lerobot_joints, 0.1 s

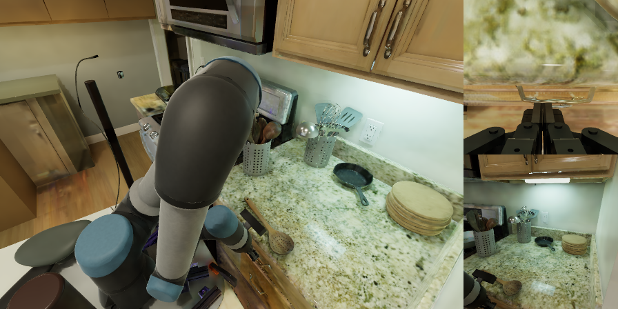R joints -229 -55 160 -211 -72 -46, 360 -94 -49, 41 0 -91, 0 -100 0, 1. Camera 72 -381 664, 47 65 -59, 81 -59 0
{"j1.pos": -229.1, "j2.pos": -54.6, "j3.pos": 159.6, "j4.pos": -211.2, "j5.pos": -71.9, "j6.pos": -46.4, "grip.pos": 1}

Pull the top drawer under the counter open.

{"j1.pos": -229.9, "j2.pos": -47.2, "j3.pos": 159.4, "j4.pos": -220.6, "j5.pos": -69.4, "j6.pos": -46.5, "grip.pos": 0}
